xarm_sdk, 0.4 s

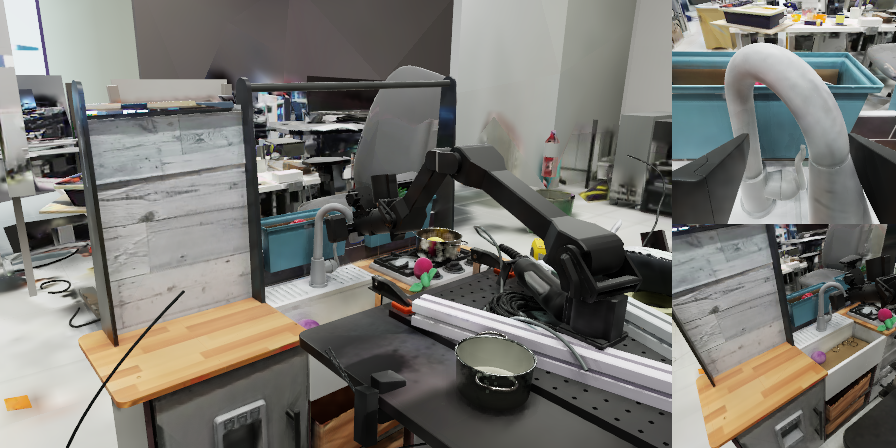R 694 -90 163, 96 3 -29, 3 -100 0, 62. Camera -325 640 530, 79 -55 -28, -57 -82 0
arm.set_servo_cartesian([694.3, -89.6, 163.1, -180.0, -73.4, 1.6])
arm.set_gripper_position(614)

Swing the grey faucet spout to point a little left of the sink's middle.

arm.set_servo_cartesian([679.9, -68.6, 160.5, -179.6, -72.9, -0.2])
arm.set_gripper_position(617)
